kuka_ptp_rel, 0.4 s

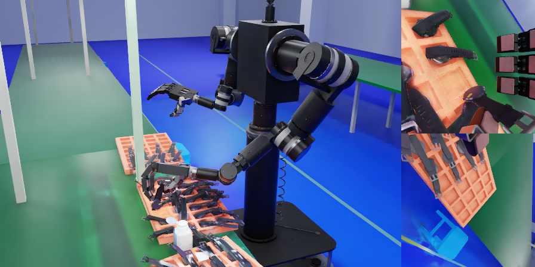R joints 95 -78 -133 -109 -90 86 63, 351 -469 269, 92 2 -38, 2 -100 0, 117, tips -37 84 167, 68 210 227, 65 238 202, 65 257 170. L joints 67 111 56 45 80 49 166, 581 150 103, 30 -76 -58, -94 -34 -4, 51, tips -22 -98 158, -26 -149 163, -33 -171 140, -33 -189 112. Camera 940 1680 945, -32 -88 -34, -94 34 0

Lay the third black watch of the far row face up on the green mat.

L: PTP_REL {A1 -0.81, A2 -1.63, A3 0.62, A4 -1.73, A5 0.27, A6 2.03, A7 -1.99}
L: GRIP(50.2)
